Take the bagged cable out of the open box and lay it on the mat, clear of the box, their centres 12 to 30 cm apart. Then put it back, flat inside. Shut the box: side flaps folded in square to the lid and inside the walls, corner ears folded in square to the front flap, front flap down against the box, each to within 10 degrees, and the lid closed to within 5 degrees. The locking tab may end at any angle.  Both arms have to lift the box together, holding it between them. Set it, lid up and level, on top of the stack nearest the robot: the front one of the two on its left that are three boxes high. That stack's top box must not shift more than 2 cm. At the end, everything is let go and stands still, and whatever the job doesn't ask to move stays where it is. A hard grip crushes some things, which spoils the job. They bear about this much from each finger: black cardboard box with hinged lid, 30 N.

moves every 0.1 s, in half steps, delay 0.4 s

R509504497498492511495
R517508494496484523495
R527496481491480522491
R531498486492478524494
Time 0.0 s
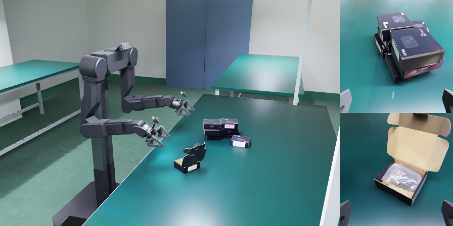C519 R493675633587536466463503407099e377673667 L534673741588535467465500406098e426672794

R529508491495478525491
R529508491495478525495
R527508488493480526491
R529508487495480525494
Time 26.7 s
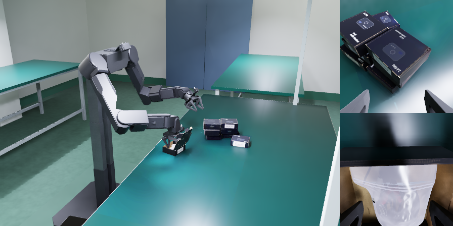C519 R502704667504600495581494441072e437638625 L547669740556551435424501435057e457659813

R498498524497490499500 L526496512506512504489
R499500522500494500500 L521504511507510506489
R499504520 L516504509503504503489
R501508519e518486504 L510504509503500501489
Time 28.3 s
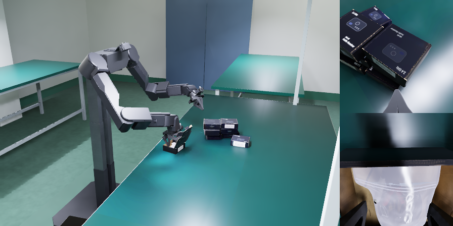C519 R502705673506600496583493445064e442635625 L552669740543557430415500448000e468652816

R501446504504502494500
R499426503508504488500e488468462
R489426498516508481495e465470445
R483436489518510474495
R467452491523512476492
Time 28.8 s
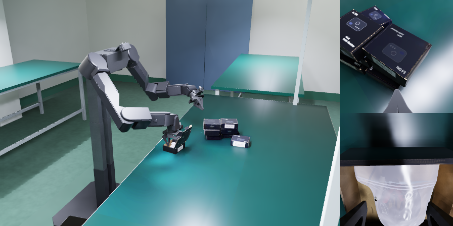C519 R501703674505600496583494444064e441634624 L552669740543557430415500448000e468652816

R462460490524512478492
R467468480522512479492 L488502473498508501500
R477470472520512480492 L475504445498516501500
R481478471515510484492e441490468 L474504435498518501500
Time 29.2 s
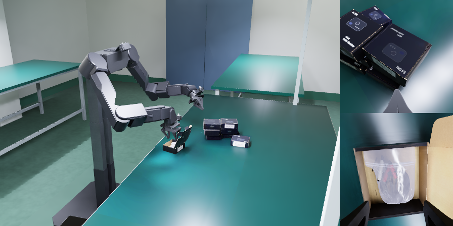C519 R500690673518598507577490437058e435630616 L552669740543557430415500448000e468652816

R483480466515510484492 L470502426496518501500
R482480464517510483492 L466506419496520501500
R479484461515512488492 L468506425496518501500
R484486461515512488492 L470506426499518503500
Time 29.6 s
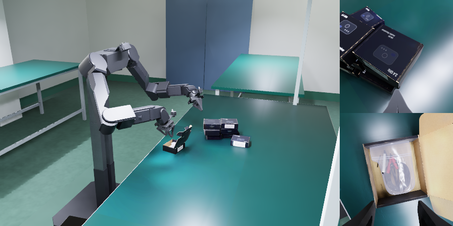C519 R496684670533592519570490429044e421630608 L549669736538558428411501453000e469651815

R492480467519512482492 L470506424499520503500
R491486465516512486492 L473504427496518501500
R499490464513512489492 L470506426496518501500
R512486470515510488492 L468508425499520503500
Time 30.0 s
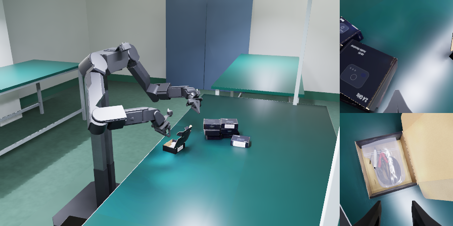C519 R494680663545585527564490424031e410627603 L544670724529557423406501465000e472652810

R515490471511510490492 L470506424499518503500
R518498463509512490493 L469502422496518501500
R522502462512512491495 L467506427498520501500
R522502462511512494500 L470506430499518503500
